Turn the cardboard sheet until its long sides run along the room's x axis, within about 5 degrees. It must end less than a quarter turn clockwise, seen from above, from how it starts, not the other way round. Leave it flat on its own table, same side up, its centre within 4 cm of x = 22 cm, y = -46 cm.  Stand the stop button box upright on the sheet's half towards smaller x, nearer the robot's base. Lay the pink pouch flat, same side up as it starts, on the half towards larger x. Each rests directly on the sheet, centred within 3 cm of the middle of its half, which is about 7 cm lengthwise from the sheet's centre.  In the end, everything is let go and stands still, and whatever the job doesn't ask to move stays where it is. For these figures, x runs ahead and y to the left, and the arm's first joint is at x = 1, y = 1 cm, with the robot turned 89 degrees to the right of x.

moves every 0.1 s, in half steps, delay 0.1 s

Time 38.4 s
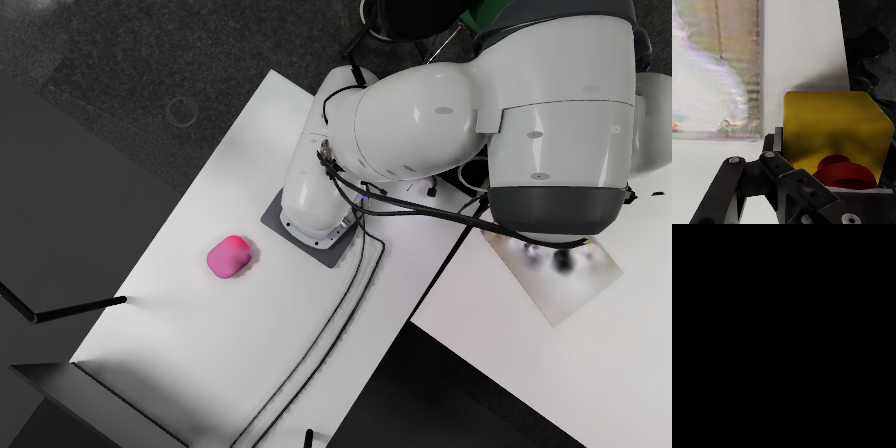C587 R620738299514598511440500580072e548584276

hold
hold
R496500500500500500496
R494500499500500500488
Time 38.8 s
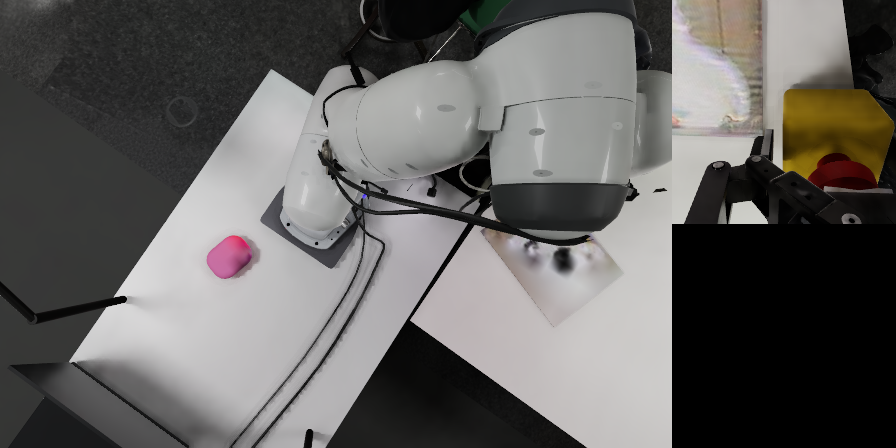C587 R620738299514598510440500580084e548585277

R495500497500500500490
R494500499
R494500499
R496500500
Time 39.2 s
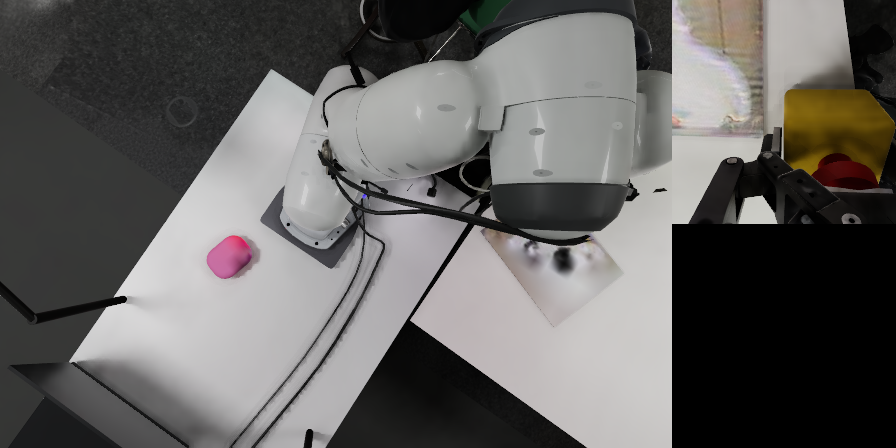C587 R620738299514598510440500580074e548585277

R496500500
R496498500
R496498500
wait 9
R509498485
R521498469
R540500449502506501500
